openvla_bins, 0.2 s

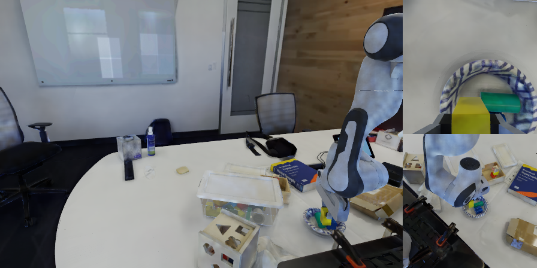R 471 293 857, -3 94 35, 13 -34 93, 27. Camera 660, 2 -94 -35

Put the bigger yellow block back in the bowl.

131 139 130 129 125 136 74
